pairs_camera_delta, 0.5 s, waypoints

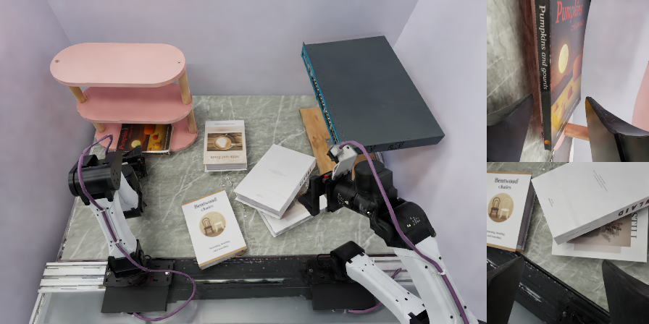R 184 79 768, -53 -26 81, 84 -30 46, 81. L -383 -27 1074, -34 -66 68, 0 -72 -70, 56. Camera 966, 2 -52 -85

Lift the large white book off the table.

R: position x=+0 y=+0 z=+0 rotation rx=-0.4 ry=+0.3 rz=+0.0 grip=+1 | L: position x=+3 y=+18 z=+4 rotation rx=-3.6 ry=+0.3 rz=+0.7 grip=+1
